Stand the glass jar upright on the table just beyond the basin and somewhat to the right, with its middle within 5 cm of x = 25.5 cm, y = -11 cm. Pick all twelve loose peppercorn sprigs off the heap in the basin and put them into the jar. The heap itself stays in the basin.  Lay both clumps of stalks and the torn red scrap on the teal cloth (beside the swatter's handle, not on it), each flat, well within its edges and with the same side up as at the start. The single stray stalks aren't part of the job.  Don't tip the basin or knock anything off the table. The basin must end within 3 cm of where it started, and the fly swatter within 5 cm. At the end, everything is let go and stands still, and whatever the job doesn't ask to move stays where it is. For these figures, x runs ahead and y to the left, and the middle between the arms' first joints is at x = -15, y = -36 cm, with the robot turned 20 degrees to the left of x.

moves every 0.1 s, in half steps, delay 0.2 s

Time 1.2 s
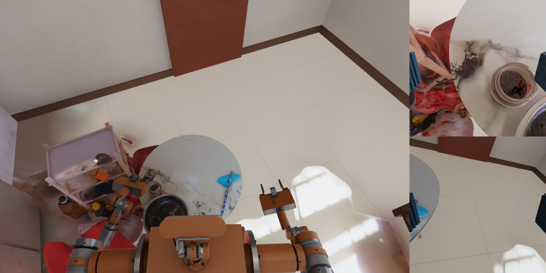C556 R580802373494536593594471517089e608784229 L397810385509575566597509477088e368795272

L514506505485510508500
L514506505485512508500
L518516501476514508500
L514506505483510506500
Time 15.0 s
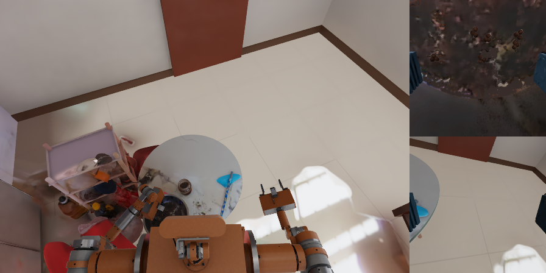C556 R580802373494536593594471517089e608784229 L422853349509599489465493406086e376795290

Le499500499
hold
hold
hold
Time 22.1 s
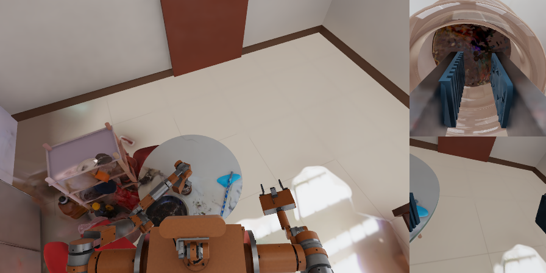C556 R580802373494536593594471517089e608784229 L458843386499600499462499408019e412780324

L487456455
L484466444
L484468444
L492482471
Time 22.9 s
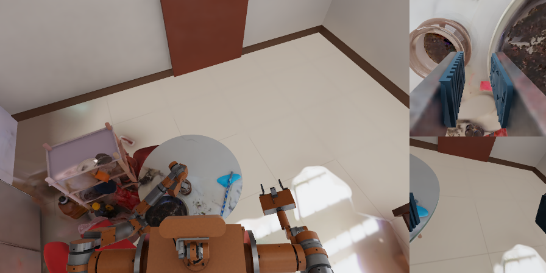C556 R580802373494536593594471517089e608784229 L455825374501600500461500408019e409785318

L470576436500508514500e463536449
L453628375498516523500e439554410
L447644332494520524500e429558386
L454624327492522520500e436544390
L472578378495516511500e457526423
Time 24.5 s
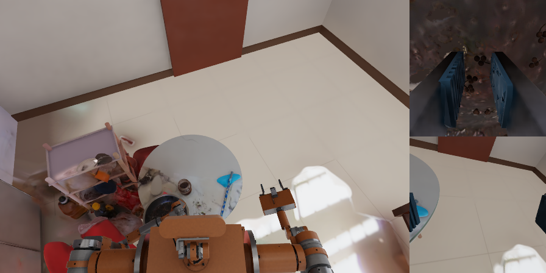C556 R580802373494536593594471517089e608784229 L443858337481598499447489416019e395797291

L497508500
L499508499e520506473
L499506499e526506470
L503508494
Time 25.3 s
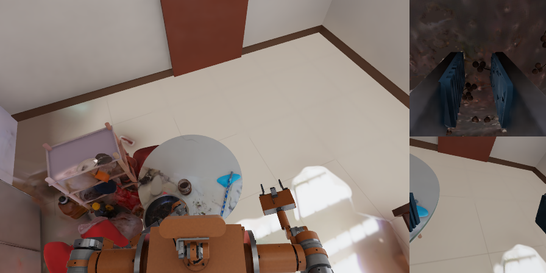C556 R580802373494536593594471517089e608784229 L443860337481598498447488416019e400799285

L500496500
hold
L499500499500500500487
L499500499500500500487
L500500500500500500495
Le508502491
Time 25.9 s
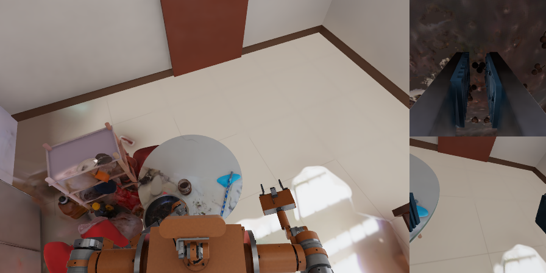C556 R580802373494536593594471517089e608784229 L443860337481598498447488416010e401799285

L503490500e515502490
L504480498
L515460539501500496500
L525446581503500491500
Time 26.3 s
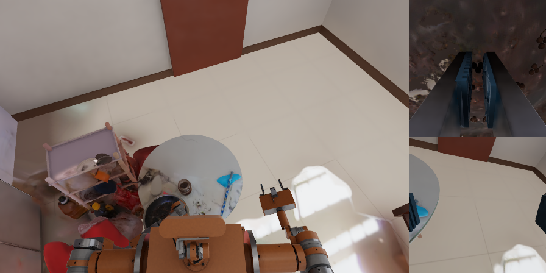C556 R580802373494536593594471517089e608784229 L442859337481598498447488416008e402798285

L528440598504500490500
L528440595501500490500
L528440593501500490500
L528440595504500490500
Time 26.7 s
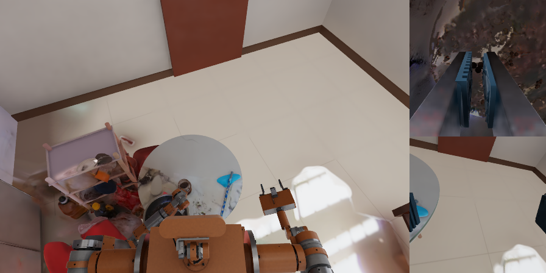C556 R580802373494536593594471517089e608784229 L448849352487599498446492416008e407795296

L528440595504500490500
L527438594503500491500
L527438594501500490500
L530438594503500489500
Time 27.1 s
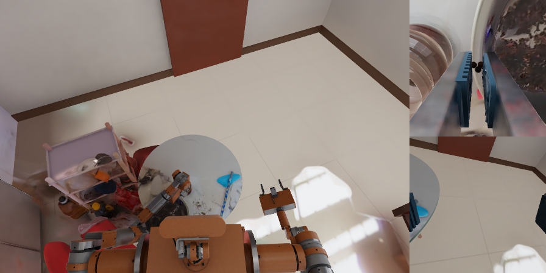C556 R580802373494536593594471517089e608784229 L453836371494600499446496416008e413787313

L516464553503498494500
L503490514
hold
hold
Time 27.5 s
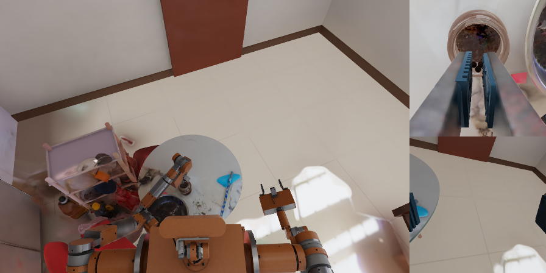C556 R580802373494536593594471517089e608784229 L459826387501600501446501416008e417778325

hold
L501536501e498506493
L503604503e492516479
L498616496e491518478
L494558492e495510487
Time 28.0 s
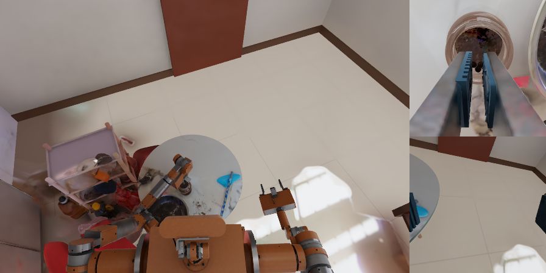C556 R580802373494536593594471517089e608784229 L460832387501600501447501415008e417779324

L497512494
hold
hold
hold
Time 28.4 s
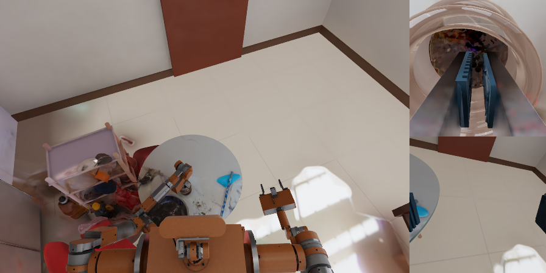C556 R580802373494536593594471517089e608784229 L458845385500600499447499415008e415782321

L500500500500502500513
L500500500500502500513
L500456500500500500506
L500412500
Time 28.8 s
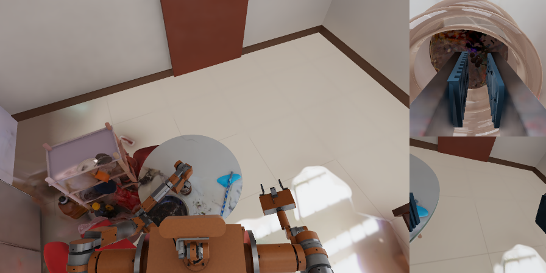C556 R580802373494536593594471517089e608784229 L458845385500600499446499416017e415782321

L492428482
L480456460
L474466448
L474468448
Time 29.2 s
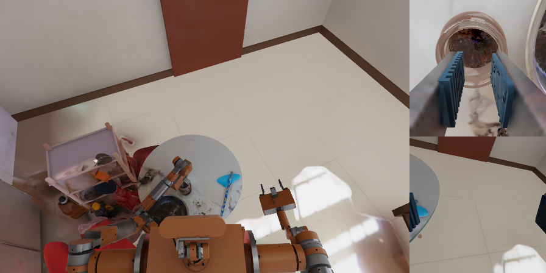C556 R580802373494536593594471517089e608784229 L458829383501600501446501416020e416781322

L487484474
L497498494
hold
hold
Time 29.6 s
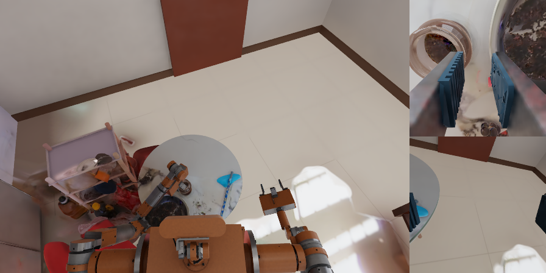C556 R580802373494536593594471517089e608784229 L453825375501600500446500416020e413785316

L493512493e491508489
L471546473506502503500e465528459
L445582442509504505500e431550418
L429604406509508505500e408558385
L429606378509514505500e396550363
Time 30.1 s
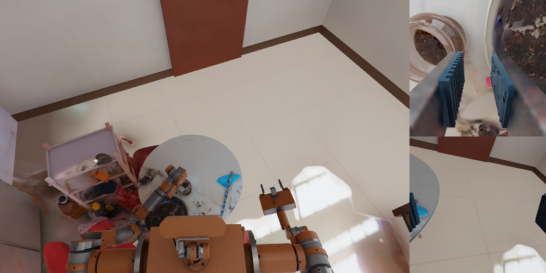C556 R580802373494536593594471517089e608784229 L449831371500600504445503416020e407789310

L435594359506518503500e393534357
L449570359503518500500e403516367
L465546379500516497500e423502395
L479528420499510499500e451498435
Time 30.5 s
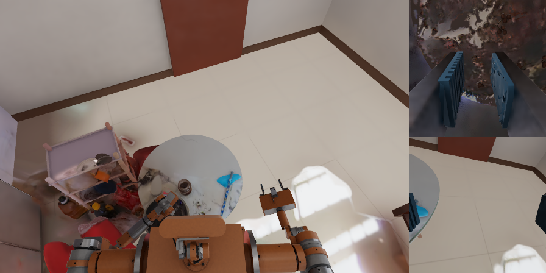C556 R580802373494536593594471517089e608784229 L435851346498599511437507422020e387798284

L491510466e482498475
L497502494
hold
hold
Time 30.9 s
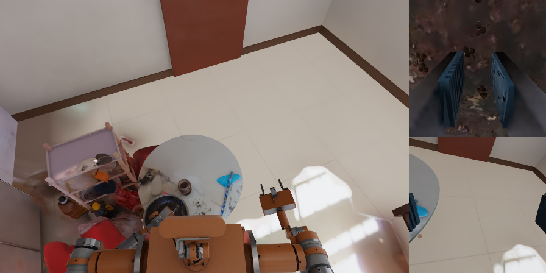C556 R580802373494536593594471517089e608784229 L431857332499599510432507427020e377798270

hold
L503502500
L504504501499500504500
L506506503497500506500
L509506503e529506492
L504506501500500503500e529506486
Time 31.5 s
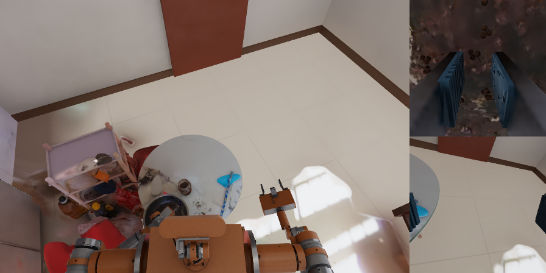C556 R580802373494536593594471517089e608784229 L432857332498599510432506427020e379798271

L506508500
L503506500
L500504500
L500508500e514502491
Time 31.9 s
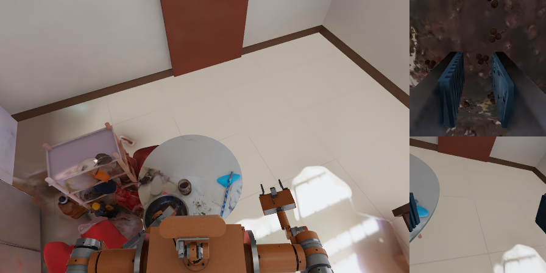C556 R580802373494536593594471517089e608784229 L433858333496599510432505427020e383799270

L500508500e517502488
L501508499
L500508500
L500500500
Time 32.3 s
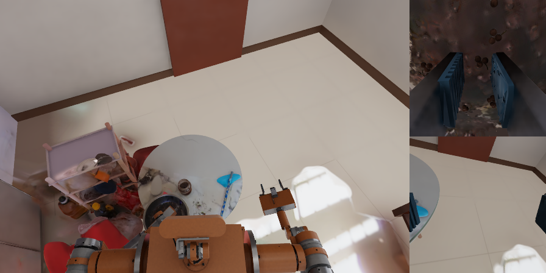C556 R580802373494536593594471517089e608784229 L433859333496599510432505427020e385800268

L500500500
L500500500
hold
L499498499
L499496499
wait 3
L500500500500500500487
L500500500500500500487
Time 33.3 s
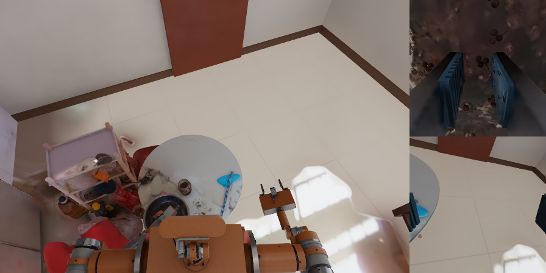C556 R580802373494536593594471517089e608784229 L434859334497599511432506427020e385800268

L500500500500500500495
hold
hold
hold
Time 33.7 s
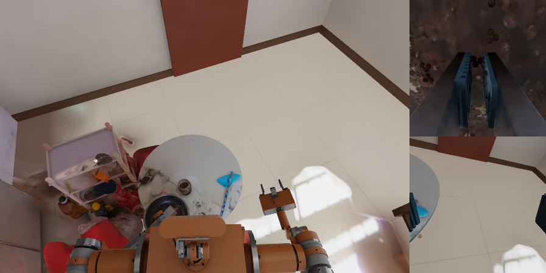C556 R580802373494536593594471517089e608784229 L434859334497599511432506427008e385800269

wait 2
L500488500
L500478497
L518462533
L535450571497500497500
L542442587496500496500
L539442587
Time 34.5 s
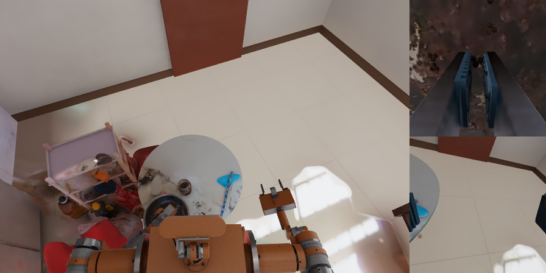C556 R580802373494536593594471517089e608784229 L435854337496600509432504427008e388799273

L541442588499500499500
L541442585497500497500
L541440585497500497500
L539440584497500497500
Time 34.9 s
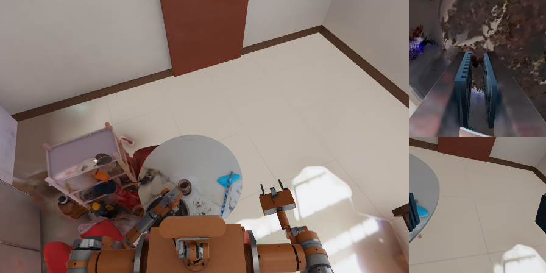C556 R580802373494536593594471517089e608784229 L444842355498600506432503427008e400796294

L541440585497500497500
L539442584
L539442584499500499500
L539442584496500499500
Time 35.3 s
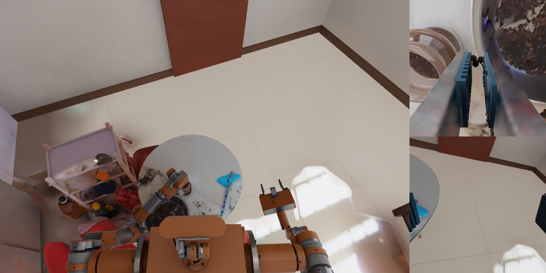C556 R580802373494536593594471517089e608784229 L452830372499600503432501427008e410787313

L523464549
L506486514
hold
hold
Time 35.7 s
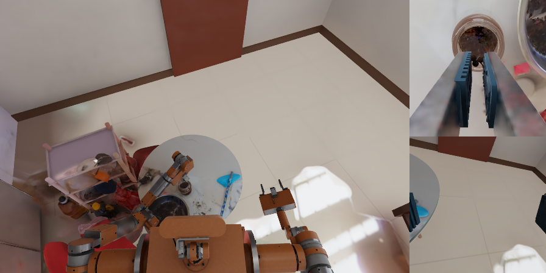C556 R580802373494536593594471517089e608784229 L459820386501600501432502427008e418777326

hold
L500528503e496506493
L503592506e491518480
L500638500e486526471
L493614490e489520473
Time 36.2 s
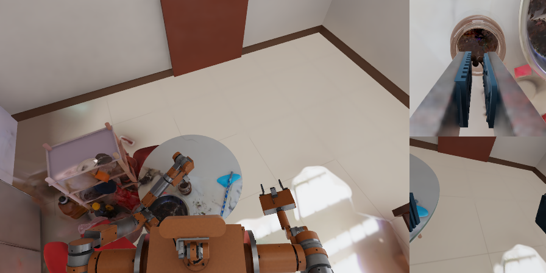C556 R580802373494536593594471517089e608784229 L460825386501600501432501427008e418778325

L494548492e495510487
L500510497
L499500501
hold
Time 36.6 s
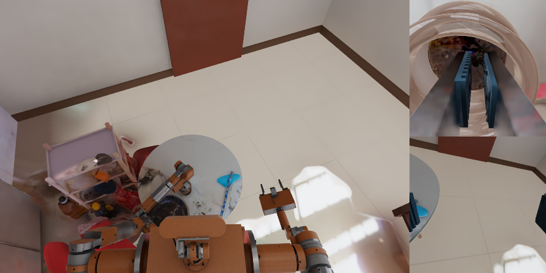C556 R580802373494536593594471517089e608784229 L458845385500600499432499426008e415782321

hold
L500500500500500500512
L500500500500500500512
L500454500500500500506
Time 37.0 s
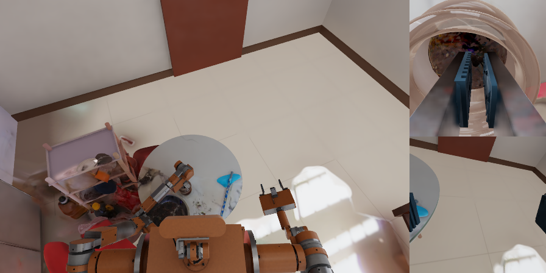C556 R580802373494536593594471517089e608784229 L458845385500600499432499426011e415782321

L500412500
L495428482
L485456455
L480466445
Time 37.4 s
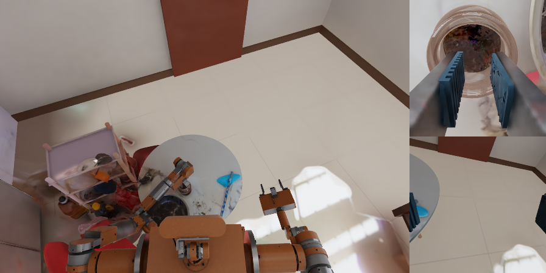C556 R580802373494536593594471517089e608784229 L458833385500600501432500427020e416781322

L480468445
L489482471
L500498494
hold
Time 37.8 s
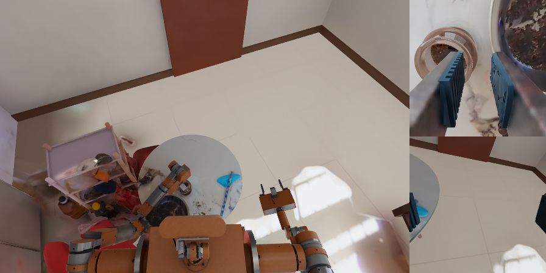C556 R580802373494536593594471517089e608784229 L455825374501600500432501427020e414785317

hold
L491514492501496501500e490508488
L469548471506486505500e465530456
L446586438512474508500e434552416
L433608399514470508500e410560379
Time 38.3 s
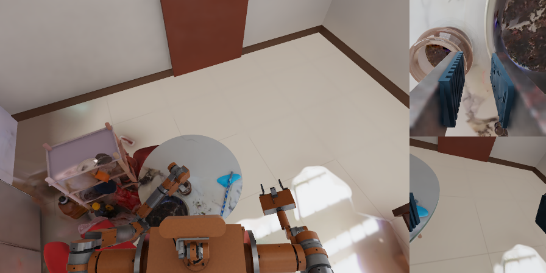C556 R580802373494536593594471517089e608784229 L453827373500600502434501425020e411787313

L435610365511472505500e400552356
L448594346510476501500e400536350
L463572344507482496500e407516360
L476548365503486494500e425502388
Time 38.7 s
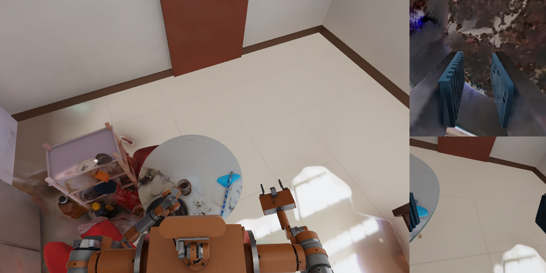C556 R580802373494536593594471517089e608784229 L440848351494599512453508412020e394797289

L488526411500492494500e456498431
L496510463e482498472
L498502493
hold
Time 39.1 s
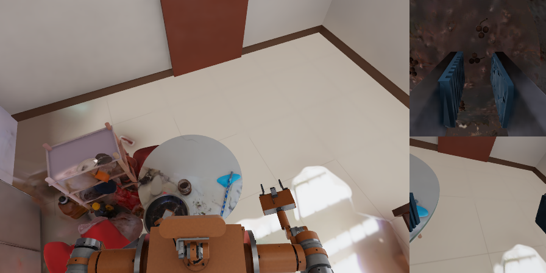C556 R580802373494536593594471517089e608784229 L435857327495599514461511409020e379799268

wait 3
L501504501503500503500
L503506503
L503508503503500503500e533506471
L502506504504500504500e540506461
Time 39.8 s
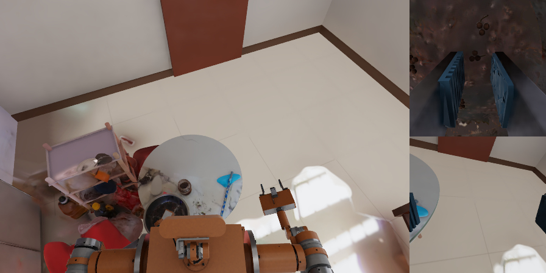C556 R580802373494536593594471517089e608784229 L435857328495599516461512409020e380799267

L504508498
L503508500503500503500
L501506501e523502478
L500504500e528502474
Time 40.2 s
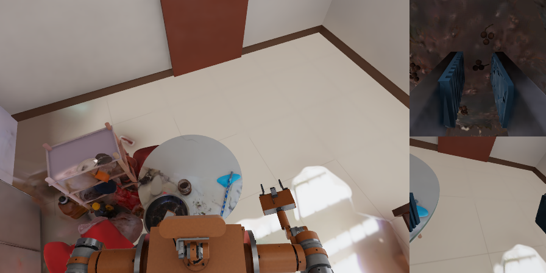C556 R580802373494536593594471517089e608784229 L436859329493598518461514409020e385800262

L503504497
L501504499
L500504500
L500504500e518500484
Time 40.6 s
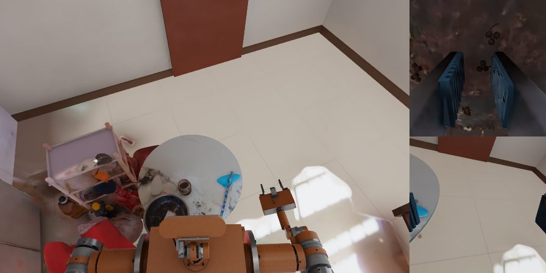C556 R580802373494536593594471517089e608784229 L436860329492598519461515409020e388800259

L500504500e522500482
L501504499
L500500500
hold
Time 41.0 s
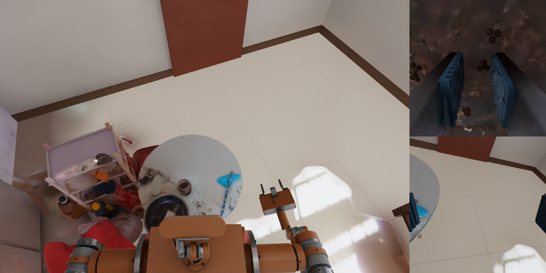C556 R580802373494536593594471517089e608784229 L436860330492598520461515409020e391800257

hold
L500498500
L500496500
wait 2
L499498499500500500487
L500498500500500500487
L500500500500500500495
hold
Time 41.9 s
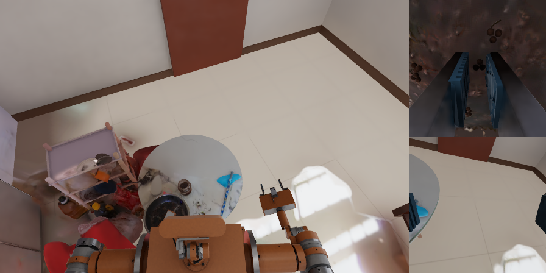C556 R580802373494536593594471517089e608784229 L436860330492598520461515409010e391800257

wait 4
L501488499
L501478496
L517462535497500497500e542504531
L530448576493500496500e564506577
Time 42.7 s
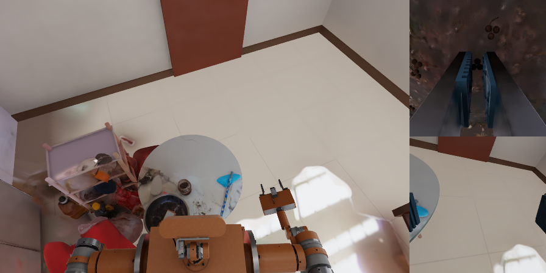C556 R580802373494536593594471517089e608784229 L436858330492598520461515409008e392800259

L535440594493498496500
L535438594494500497500
L537438592496500496500
L534440592494498495500
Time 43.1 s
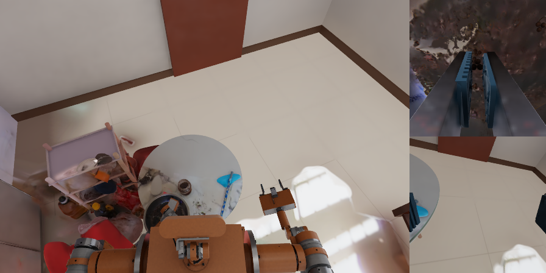C556 R580802373494536593594471517089e608784229 L442848343494599513461510409008e403800273

L534440592493498496500
L534438592494500497500
L535438591493500496500
L535438591493500496500
